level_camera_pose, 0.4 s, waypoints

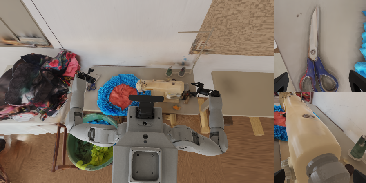R 510 1247 697, -86 23 46, 44 -13 89, 86. L -457 1356 854, 21 88 43, 89 1 -46, 76. Camera 1474, 1 88 47, 100 -1 0
R627812424414523546544487589086 L386839463521588543589501454076

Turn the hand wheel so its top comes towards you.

R630809431426564522518488598087 L386839463521588543589502454077
